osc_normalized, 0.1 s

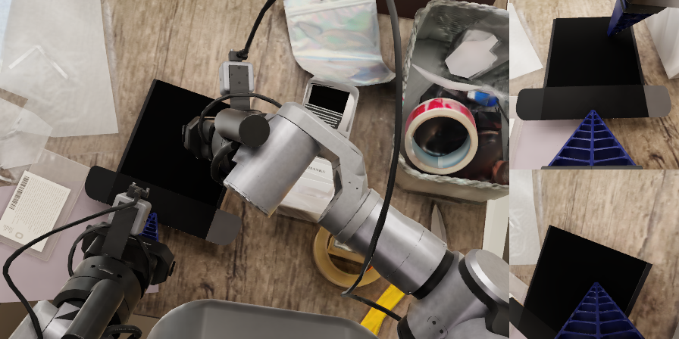R 405 84 64, 34 37 -86, 19 -93 -32, 0. L 268 150 72, 69 -16 -70, -23 -97 0, 0. Camera 141 -13 1136, 20 3 -98, 13 -99 0

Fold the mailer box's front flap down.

[0.000, 0.000, 0.000, 0.000, 0.000, 0.000, 1.00, 0.013, -0.005, -0.053, 0.000, 0.000, 0.000, 1.00]
